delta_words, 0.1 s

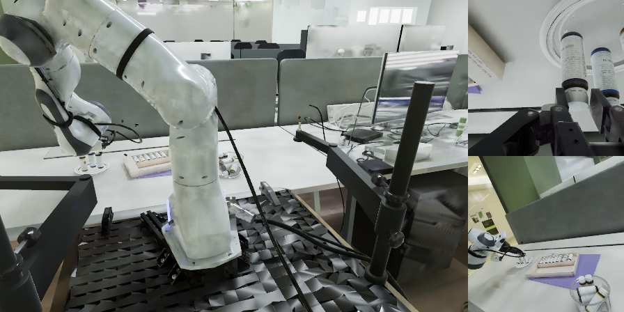R -561 437 1117, -8 78 62, -99 2 -15, 21. Camera 525, 0 38 93, 100 0 0

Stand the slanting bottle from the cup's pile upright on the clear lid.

R left 2 down 10 away 2 tipaway 0 close 21
